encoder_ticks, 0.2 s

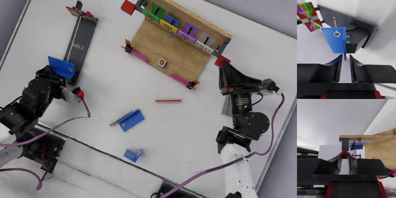R joints -2 107 51 56 -29 90, 492 -205 212, 88 47 0, 0 1 -100, 18. L joints -12 57 19 -10 -17 77, 265 338 73, 69 16 -71, -71 -6 -70, 27. Camera 288 -41 865, 3 1 -100, 39 -92 0
2028,3262,2627,2683,1714,3075,18,1917,2697,2264,1938,1850,2927,27

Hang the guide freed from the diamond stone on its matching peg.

2028,3262,2627,2683,1714,3075,18,1914,2697,2267,1940,1850,2926,28
